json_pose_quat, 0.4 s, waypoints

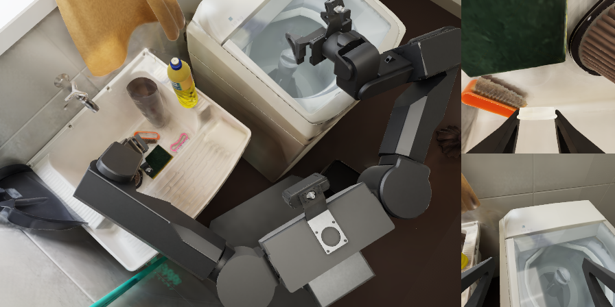R 538 -214 536, 93 3 -37, 5 -100 4, 99. L 649 349 68, 31 6 -95, -18 98 1, 39. Base. Camera 220 172 1127, 22 -12 -97, -49 -87 0
{"right": {"position": [0.538, -0.214, 0.536], "rotation": [0.004, 0.826, 0.033, 0.562], "gripper": 0.099}, "left": {"position": [0.649, 0.349, 0.068], "rotation": [0.158, -0.088, 0.983, 0.018], "gripper": 0.039}, "base": [0.000, 0.000, 0.000]}

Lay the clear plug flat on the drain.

{"right": {"rotation": [0.004, 0.825, 0.033, 0.564]}, "left": {"position": [0.653, 0.343, 0.050], "gripper": 0.033}}
